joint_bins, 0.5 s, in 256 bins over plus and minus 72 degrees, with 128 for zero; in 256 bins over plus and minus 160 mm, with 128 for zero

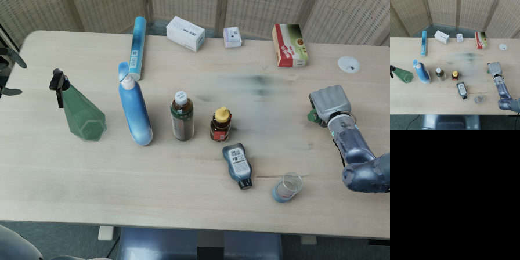R joints 56 -92 -20 -69 -32 65 -32, 486 -306 80, 6 21 -98, 95 30 12, 41, tips -42 89 115, -60 126 132, -60 81 85, -71 68 75, -75 71 47. L joints -31 -64 14 -43 87 69 -73, 430 472 258, 17 -68 -71, 99 10 14, 59, tips -10 83 127, 3 134 140, 8 93 80, 28 73 79, 50 83 86. Camera 13 23 848, 46 3 -89, 7 -100 0

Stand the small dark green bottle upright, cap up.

119 134 138 123 130 123 151 0 128 128 128 128 128 128 128 128 128 128 128 128 128 128 128 128 128 128 128 128 128 128 166 128 128 128 128 128 128 128 128 128 128 128 128 128 128 128
